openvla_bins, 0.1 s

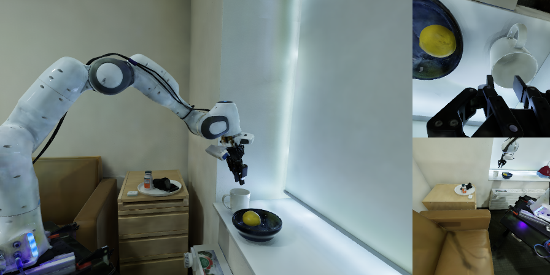R 142 185 1059, 20 94 28, -40 -18 90, 36. Camera 564, 1 -99 -14

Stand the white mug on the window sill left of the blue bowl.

128 128 128 128 128 128 101
